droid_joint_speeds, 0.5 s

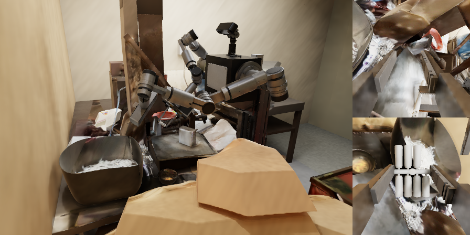R joints 29 127 -32 -77 64 54 66, 438 96 190, 75 31 -59, 66 -48 58, 45. L joints -156 -104 83 -47 -46 107 19, 535 82 235, -14 -81 -57, -66 -35 67, 31. Camera 748 1148 617, -32 -88 -34, -94 34 0

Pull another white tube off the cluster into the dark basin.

[0.00, 0.00, 0.00, 0.00, 0.00, 0.00, 0.00, 0.67, 0.35, 0.10, -0.35, -0.07, -0.29, 0.43, 0.51, 0.67]
